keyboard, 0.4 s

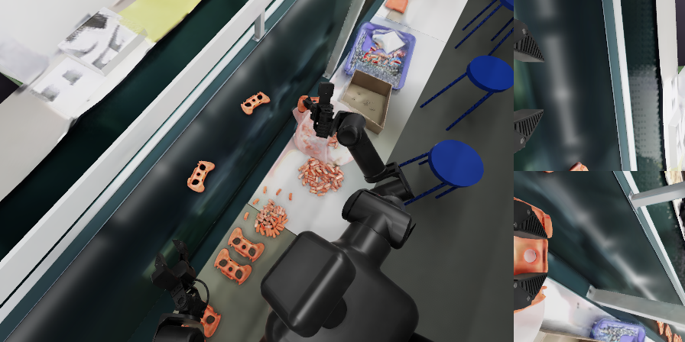R 254 874 648, 2 59 81, 100 -1 -2, 43. L -323 914 31, -55 58 60, 73 0 68, 59. Camera 1018, 0 94 34, 100 0 0

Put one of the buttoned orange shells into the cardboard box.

R> d53 w24 e5 x15
